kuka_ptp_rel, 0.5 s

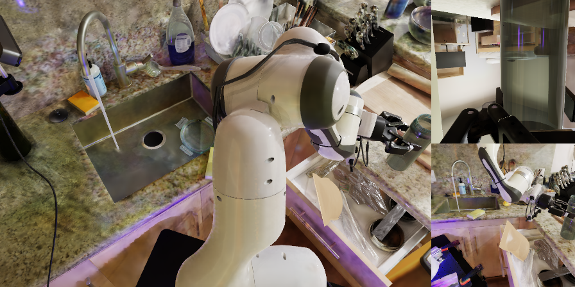R joints 23 32 -41 -120 -91 129 146, 569 -358 304, 16 -97 -19, 99 16 0, 64. Camera -158 12 1023, 58 19 -79, 31 -95 0

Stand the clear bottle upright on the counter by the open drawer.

PTP_REL {A1 -0.28, A2 0.83, A3 0.34, A4 0.19, A5 -0.05, A6 0.10, A7 0.72}
GRIP(24.6)
